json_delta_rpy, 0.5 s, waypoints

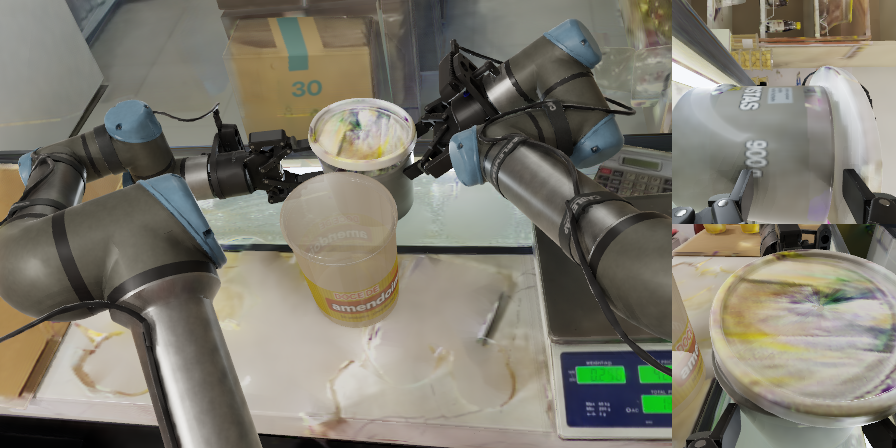R 794 173 102, -8 82 -57, 99 10 0, 88. L 783 321 102, 24 -97 1, -1 1 100, 69. Camera -18 10 841, 65 25 -72, 18 -97 -16

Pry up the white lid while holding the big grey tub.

{"right": {"position": {"x": -0.1, "y": 1.5, "z": 2.2}, "rotation": {"roll": 0.0, "pitch": -0.1, "yaw": -0.1}}, "left": {"position": {"x": -5.6, "y": 22.3, "z": -1.2}, "rotation": {"roll": 0.7, "pitch": 0.1, "yaw": 0.0}, "grip": 0.70}}
